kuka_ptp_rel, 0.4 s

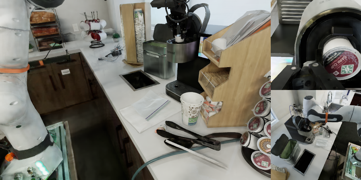R joints 9 21 -4 -75 1 104 -3, 706 63 318, 15 2 -99, -12 99 0, 49. Camera 194 -549 479, 34 80 -49, 90 -43 -8

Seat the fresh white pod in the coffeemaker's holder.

PTP_REL {A1 0.02, A2 -0.14, A3 0.01, A4 -1.43, A5 0.03, A6 1.33, A7 0.02}
GRIP(41.2)
